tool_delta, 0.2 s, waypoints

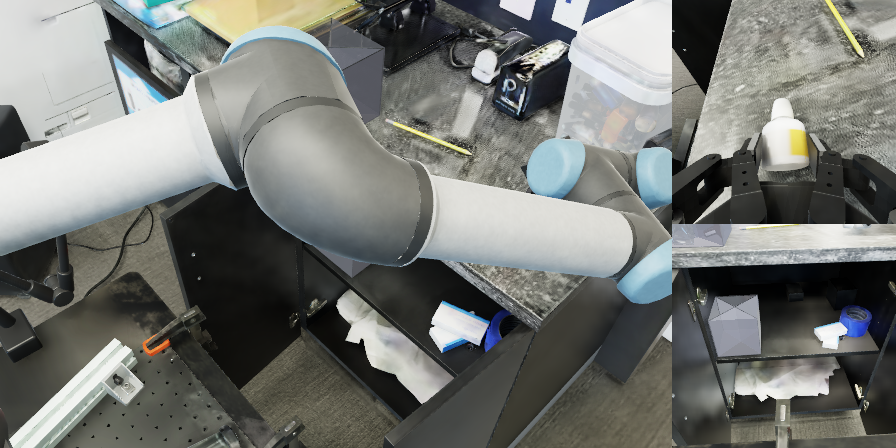R 275 760 726, -46 74 49, 73 1 68, 39. Camera 1179, 0 74 68, 100 0 0

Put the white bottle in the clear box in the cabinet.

R510498486499500500461
